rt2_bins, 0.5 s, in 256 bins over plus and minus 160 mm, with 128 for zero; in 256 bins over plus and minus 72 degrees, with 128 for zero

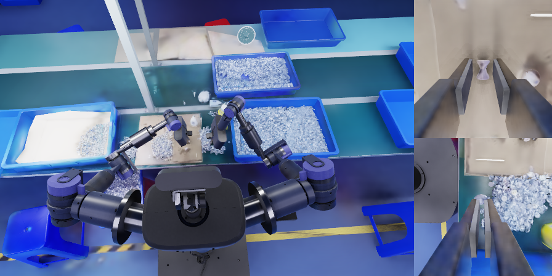R 401 -91 142, 0 26 -97, 100 5 2, 4. L 494 56 18, 0 -23 -97, -100 0 -1, 20. Camera -189 -37 1286, 48 -2 -88, -6 -100 -1

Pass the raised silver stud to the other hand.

0 131 137 133 137 128 128 255 125 130 154 126 131 130 199
